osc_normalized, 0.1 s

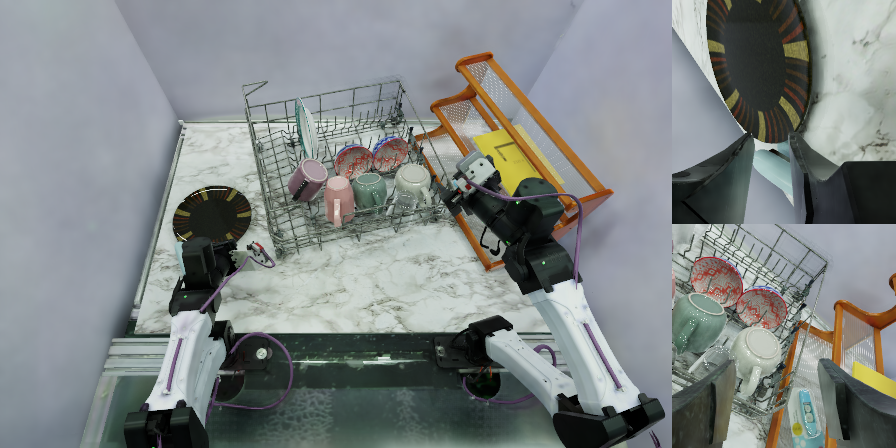R 285 -200 348, 87 48 -12, 47 -73 50, 60. L 244 342 90, 81 -4 -58, -57 -31 -77, 27. Camera -166 47 948, 49 -1 -87, -1 -100 1

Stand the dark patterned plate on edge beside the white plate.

[0.000, 0.000, 0.000, 0.000, 0.000, 0.000, -0.33, -0.010, 0.007, -0.049, 0.008, 0.029, -0.001, 0.39]
